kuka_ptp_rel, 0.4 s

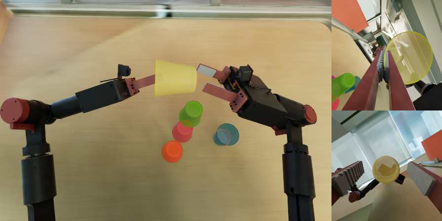R joints 130 -106 -63 -55 79 91 -60, 485 -43 351, 18 93 31, 87 -1 -49, 70. L joints -114 -111 76 -82 -79 85 19, 504 60 319, 20 -94 26, -52 12 85, 3. Camera 297 60 682, 34 -5 -94, -2 -100 4

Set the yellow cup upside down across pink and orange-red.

R: PTP_REL {A1 0.14, A2 -2.41, A3 -0.44, A4 1.40, A5 -0.74, A6 -2.37, A7 -2.33}
R: GRIP(70.0)
L: GRIP(0.0)
